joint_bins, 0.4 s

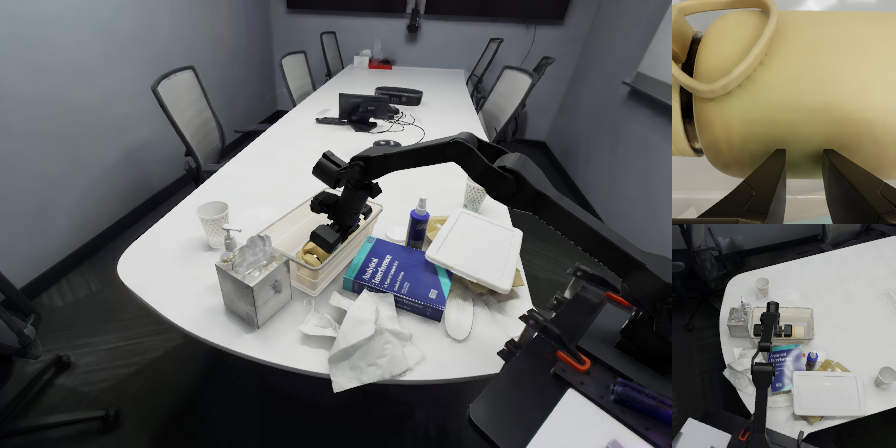R joints 16 157 132 -47 0 -2, 560 156 98, 29 8 -95, 31 -95 1, 15. Camera 70 572 602, 63 -53 -57, -63 -77 3

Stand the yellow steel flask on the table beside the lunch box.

131 120 121 134 132 86 48
